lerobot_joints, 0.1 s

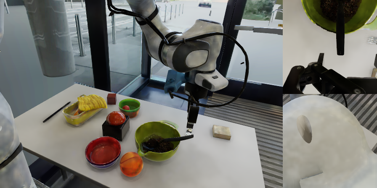R joints -21 15 -11 -128 9 146 41, 468 -290 189, 2 1 -100, 98 18 2, 87. Camera -87 -333 596, 80 35 -50, 41 -91 2
{"j1.pos": -20.7, "j2.pos": 15.4, "j3.pos": -11.0, "j4.pos": -128.2, "j5.pos": 8.8, "j6.pos": 146.0, "j7.pos": 40.7, "grip.pos": 99}

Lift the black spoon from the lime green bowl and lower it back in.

{"j1.pos": -19.8, "j2.pos": 15.3, "j3.pos": -11.9, "j4.pos": -128.3, "j5.pos": 7.1, "j6.pos": 145.3, "j7.pos": 42.5, "grip.pos": 100}
